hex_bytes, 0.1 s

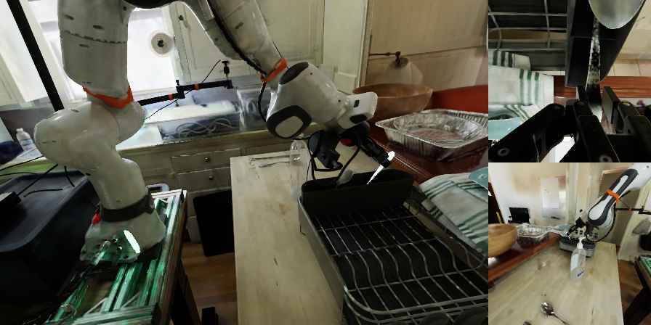R 334 312 567, 69 72 6, -8 -1 100, 20. Camera 514, -5 44 90, 99 10 0

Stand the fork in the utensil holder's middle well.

7FB7FE802800800800FFA
